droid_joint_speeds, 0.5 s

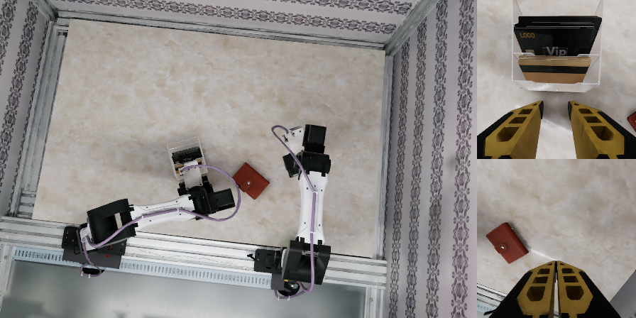R joints -3 87 68 -59 -7 -27, 308 -295 128, 21 11 -97, 43 -90 -1, 0. L joints -65 116 76 -52 -34 -92, 219 15 37, 51 25 -82, 40 -91 -3, 34. Camera 55 -150 1451, 18 2 -98, 11 -99 0

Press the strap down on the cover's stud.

[0.00, 0.00, 0.00, 0.00, 0.00, 0.00, 1.00, 0.05, 0.00, -0.04, 0.08, 0.00, 0.07, 0.64]
